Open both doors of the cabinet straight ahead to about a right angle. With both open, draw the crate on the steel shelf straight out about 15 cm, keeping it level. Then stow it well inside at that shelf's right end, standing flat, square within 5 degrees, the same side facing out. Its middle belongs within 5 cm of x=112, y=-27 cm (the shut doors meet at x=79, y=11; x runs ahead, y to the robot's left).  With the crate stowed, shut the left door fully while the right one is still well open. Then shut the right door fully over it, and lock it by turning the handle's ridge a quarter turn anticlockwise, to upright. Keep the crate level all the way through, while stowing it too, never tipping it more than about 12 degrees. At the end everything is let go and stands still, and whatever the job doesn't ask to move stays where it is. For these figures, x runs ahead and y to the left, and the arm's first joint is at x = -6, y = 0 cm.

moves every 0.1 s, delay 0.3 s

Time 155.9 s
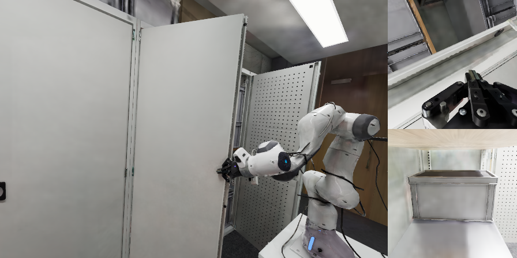C503 R538559438449545573492582443000e676481414

R511499589481517516500
R505499586483515515500
R498499581484514514500
R490499578485513513500
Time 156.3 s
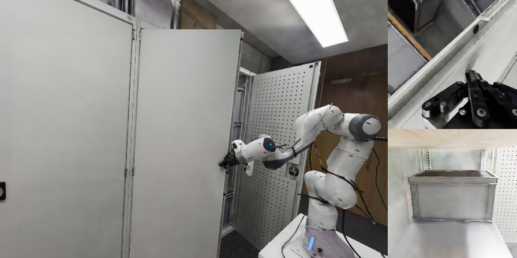C503 R546559467455555570467562429000e683481416

R482500576486512512500
R477502575487511511500
R473503573489510510500
R470504572491510510500
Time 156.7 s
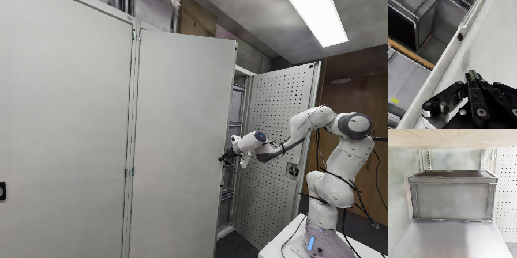C503 R550558492456561566447542426000e681481419

R469504570492509509500
R467504568493508508500
R466504565495507507500
R466504563496506507500
